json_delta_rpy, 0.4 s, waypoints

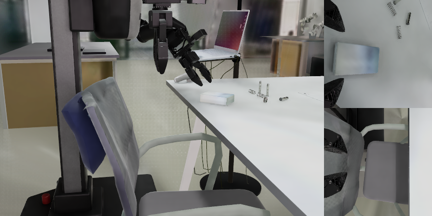R 107 -427 199, 1 1 -100, 0 -100 -1, 38. L 383 12 65, 50 -41 -76, -63 -77 0, 92. Camera -51 -1402 333, 16 96 -24, 99 -16 0

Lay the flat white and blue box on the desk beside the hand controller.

{"right": {"position": {"x": -113.6, "y": -42.1, "z": 0.5}, "rotation": {"roll": -0.1, "pitch": 0.1, "yaw": -0.7}, "grip": 0.39}, "left": {"position": {"x": 2.3, "y": -14.3, "z": -2.4}, "rotation": {"roll": 0.5, "pitch": 0.0, "yaw": -2.5}}}
